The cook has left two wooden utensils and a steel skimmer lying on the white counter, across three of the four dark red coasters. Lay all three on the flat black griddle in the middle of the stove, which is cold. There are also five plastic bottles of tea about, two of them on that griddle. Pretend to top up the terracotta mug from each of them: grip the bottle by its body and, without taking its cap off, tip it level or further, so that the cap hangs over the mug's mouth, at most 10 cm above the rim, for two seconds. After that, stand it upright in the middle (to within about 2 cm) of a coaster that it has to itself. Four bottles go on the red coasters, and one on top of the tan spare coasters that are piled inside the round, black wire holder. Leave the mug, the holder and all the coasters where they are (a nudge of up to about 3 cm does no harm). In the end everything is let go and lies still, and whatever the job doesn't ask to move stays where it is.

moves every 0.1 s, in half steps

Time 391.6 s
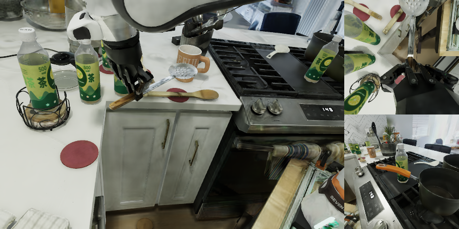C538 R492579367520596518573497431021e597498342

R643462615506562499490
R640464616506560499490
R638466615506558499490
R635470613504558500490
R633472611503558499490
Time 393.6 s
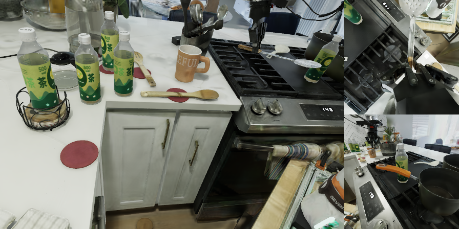C538 R597574460524595481437500422021e626489364

R616540624508556498490
R616544624508556498490
R618546625508554498490
R620546625510554499490
R622548626510552499490
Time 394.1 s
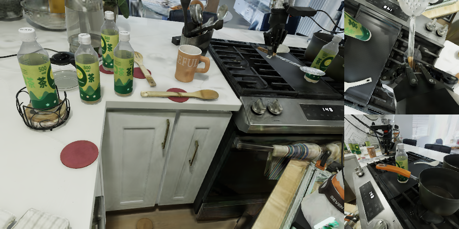C538 R624581479514596477414500449021e626496377

R625550625510552499490
R626550626509550501490
R622554621509548501490
R618558616508544498490
R594562599507536497490
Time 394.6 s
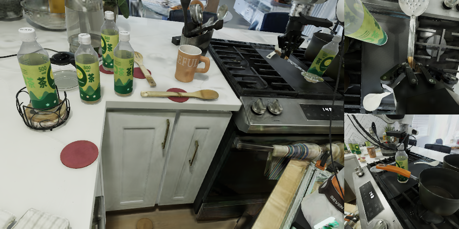C538 R650590497503598480403499477021e632507393

R571562582505528496490
R535566557502518497490
R508566540502510497490
R489558526502504497490
R482548517
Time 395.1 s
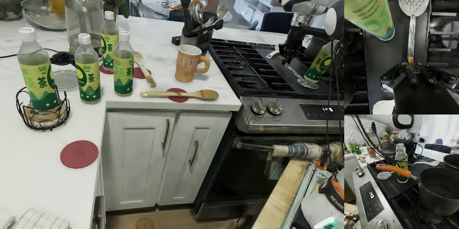C538 R658601504503598480401500484021e634516400

R483530513
R485518509
R489512507
R490510505
R492510505
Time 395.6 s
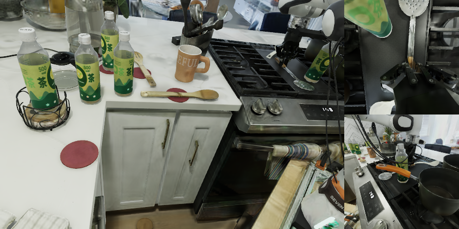C538 R656603505503598481401500485021e634517401

R497508501
R503506499
R507502500
R507500500
R506498499
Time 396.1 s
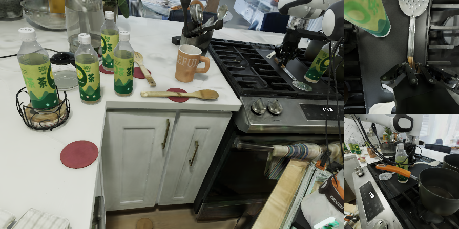C538 R656604505502598481401500486021e634517401

hold
hold
hold
hold
hold
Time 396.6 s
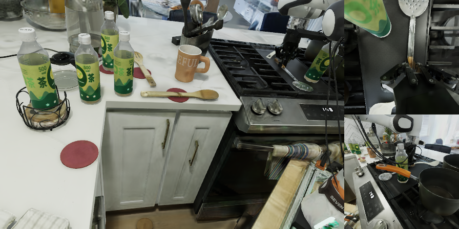C538 R656604505503598481401500486021e634517401

R500498500500500500514
R500498500500500500512
R500498500500500500512
R500498500500500500505
hold
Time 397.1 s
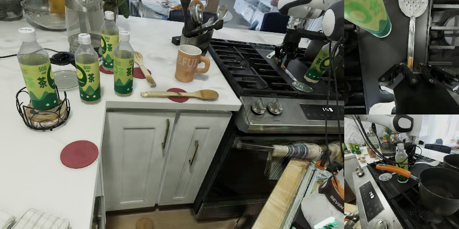C538 R656604506503598481401501486032e634517401

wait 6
R498456499
R497412498
R488368485506504501540
R479340473512508503540
R472332447523518505540
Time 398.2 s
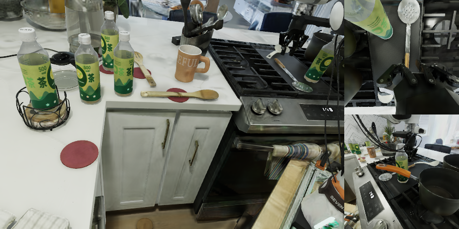C538 R655586507503599487401502488049e635510395

R464334426530528505540
R468374404538540503535
R473414391542548500526
R484462386543554499516
R490496388543558496507
